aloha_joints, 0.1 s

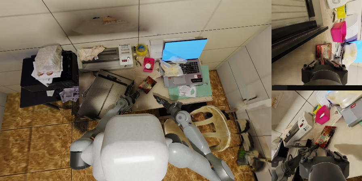R joints 70 -42 -135 124 93 -23 3, 374 -220 110, 69 50 -52, -2 -71 -70, 29. L joints 54 -74 13 -94 -104 4 -31, 463 -128 32, 59 -61 -53, 37 -37 85, 12. Camera 55 -42 1232, 32 -2 -95, -6 -100 0
[0.934, -1.294, 0.233, -1.637, -1.822, 0.076, -0.539, 0.14, 1.223, -0.730, -2.352, 2.157, 1.622, -0.394, 0.057, 0.33]

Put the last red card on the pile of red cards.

[0.953, -1.246, 0.232, -1.702, -1.846, 0.061, -0.550, 0.17, 1.223, -0.730, -2.352, 2.157, 1.622, -0.394, 0.057, 0.33]
